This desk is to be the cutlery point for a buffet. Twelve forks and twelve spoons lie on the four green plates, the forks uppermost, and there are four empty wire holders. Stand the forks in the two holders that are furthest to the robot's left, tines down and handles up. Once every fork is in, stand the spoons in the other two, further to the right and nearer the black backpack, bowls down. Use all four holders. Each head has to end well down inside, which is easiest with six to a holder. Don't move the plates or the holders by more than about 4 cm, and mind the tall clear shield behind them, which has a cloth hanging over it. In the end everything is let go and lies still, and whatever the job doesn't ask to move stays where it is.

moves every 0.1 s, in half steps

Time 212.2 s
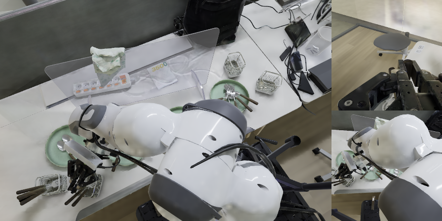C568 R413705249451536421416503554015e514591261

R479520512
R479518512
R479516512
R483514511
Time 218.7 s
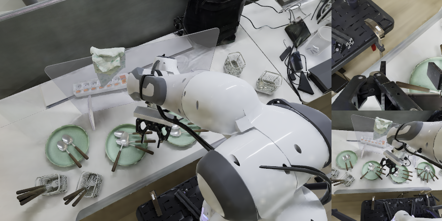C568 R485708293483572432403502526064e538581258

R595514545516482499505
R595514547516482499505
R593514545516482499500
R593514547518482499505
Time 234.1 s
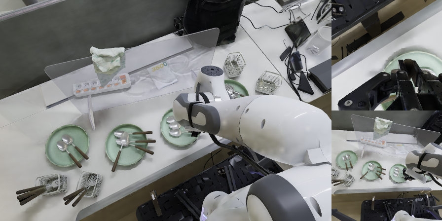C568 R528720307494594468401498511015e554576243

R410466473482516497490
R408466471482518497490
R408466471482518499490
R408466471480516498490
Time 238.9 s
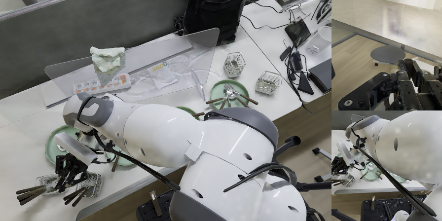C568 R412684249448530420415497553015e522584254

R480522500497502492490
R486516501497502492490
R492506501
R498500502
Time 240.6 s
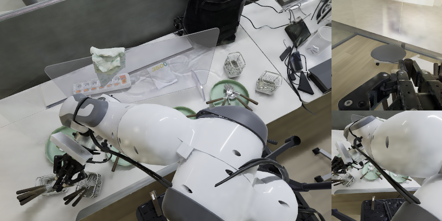C568 R409686250448531420416501554015e520586255

R506502496
R504502498
hold
hold
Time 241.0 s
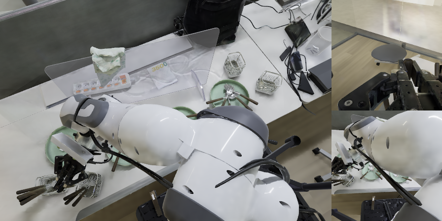C568 R410686249449531420416501554015e520586255

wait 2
R502514506
R503528512
R505548514
R503566514
R499580512
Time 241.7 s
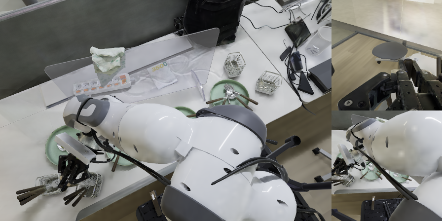C568 R411690251449532420416502555015e519587256

R497582512
R493570512
R489558511502498506490
R485548513502500506490
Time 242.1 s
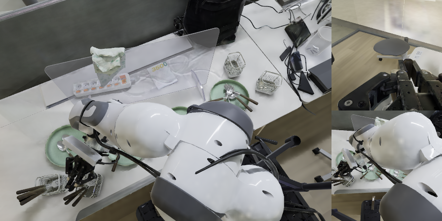C568 R413699251450532420416503554015e515589259

R481540513502500506490
R481536513500500506490
R479530512499500508490
R479532514499500508490
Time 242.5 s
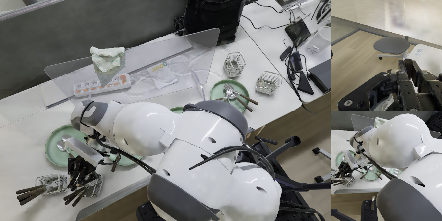C568 R414702251450533420416503554015e514591260

R481532515499500508490
R481532513500500506490
R481528513500500506490
R479522510500500506490
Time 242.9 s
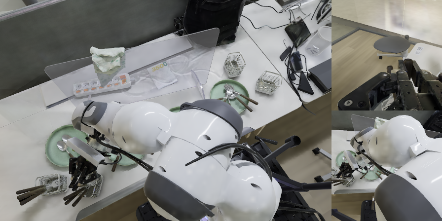C568 R414705251450532420416503554015e512592262

R479516510500502506490
R481514511500502506490
R481514511500502506490
R481514511500502506490
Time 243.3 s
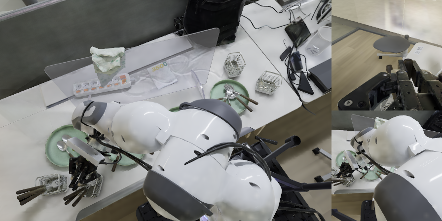C568 R413706252450532420416502554015e512593262

R481512509500502506490
R486510505
R490506501
R494500498
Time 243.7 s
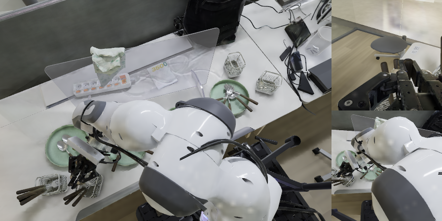C568 R412708253449531420416501554015e510595263

R498496498
R500494498
R502494498
R504494498
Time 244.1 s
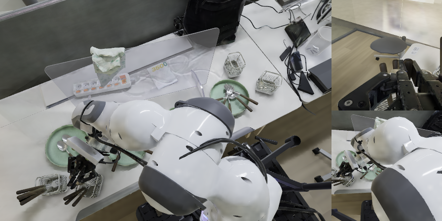C568 R411707253448531420416500554015e510595264

R504496498
R504496498
R504496498
R504496498
R504496498
R504496498
R504496498
R504496498
R504498498
R504498498
R504500498
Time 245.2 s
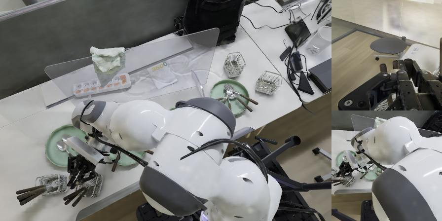C568 R411707253448531420416500554015e510595264

hold
hold
hold
hold
hold
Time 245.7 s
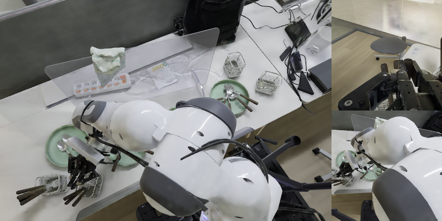C568 R411707253448531420416500554015e510594263

R500500500500500500516
R500500500500500500516
R500500500500500500516
R500500500500500500507
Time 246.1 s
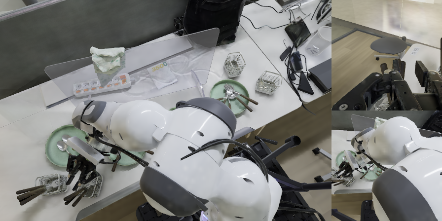C568 R411707253448531420416500554031e510594263

hold
hold
hold
hold
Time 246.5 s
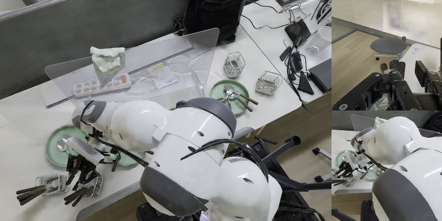C568 R411707253448531420416500554031e511594263

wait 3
R503490508
R509480515
R522462528502500498500
R533446537
R557446544506496494500
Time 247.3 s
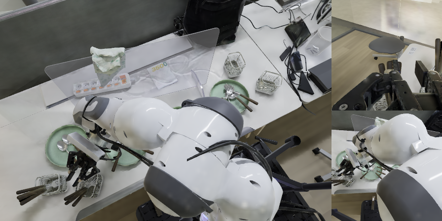C568 R413703257447532421417500555031e513592263

R573452548509496493500
R587472547513496489500
R593488545515496487500
R595502541517494485506
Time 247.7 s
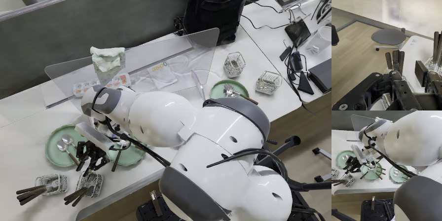C568 R424699265450540423416499555032e521587260

R595512541517496485506
R591518541519496485508
R591522543521496486500
R589522545521496486507
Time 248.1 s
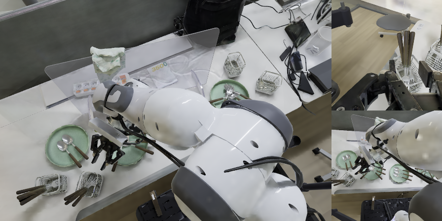C568 R437702272454549426415500553041e526584258

R589520545521498486500
R589518547521498486507
R591516547523498486500
R591514549523498486506
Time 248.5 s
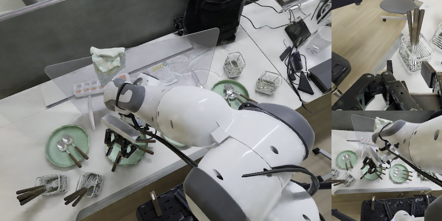C568 R450705279458559432415500553048e531582256

R589514549523498486500
R589512549523496486507
R589512549523496486500
R589512549523498486506
